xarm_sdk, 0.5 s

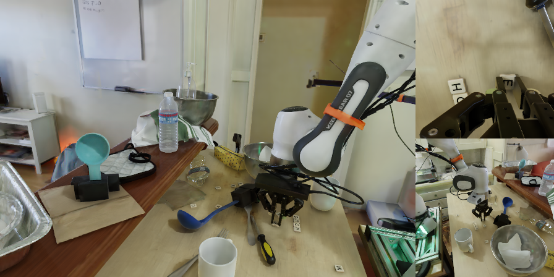R 377 -106 19, 0 0 -100, 98 -17 0, 17. Camera 416 598 514, 24 -91 -34, -96 -27 4
arm.set_servo_cartesian([376.7, -106.4, 18.5, 180.0, 0.0, 80.0])
arm.set_gripper_position(166)

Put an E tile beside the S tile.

arm.set_servo_cartesian([350.0, -142.3, 45.7, 180.1, 0.1, 84.7])
arm.set_gripper_position(73)
